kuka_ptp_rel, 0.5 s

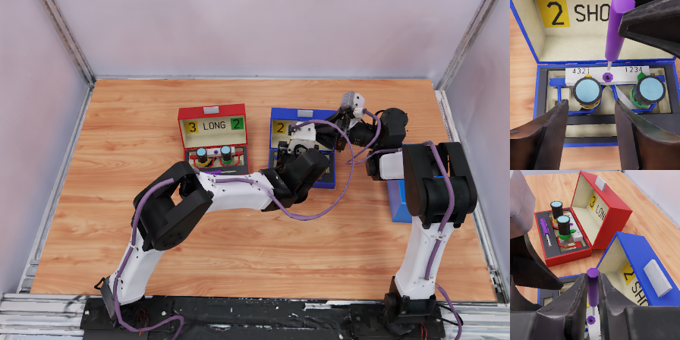R joints 3 115 54 69 -70 4, 422 -120 158, 27 96 3, 96 -27 6, 11. L joints -58 124 83 4 -47 -27, 383 -85 81, 91 -8 -41, -9 -100 -1, 44. Camera -184 -10 942, 53 3 -85, 3 -100 -2

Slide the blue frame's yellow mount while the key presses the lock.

R: PTP_REL {A1 -0.07, A2 0.05, A3 0.01, A4 -0.30, A5 0.11, A6 0.06}
R: GRIP(0.4)
L: PTP_REL {A1 -0.04, A2 -0.01, A3 0.03, A4 -0.09, A5 -0.02, A6 -0.04}
L: GRIP(43.4)
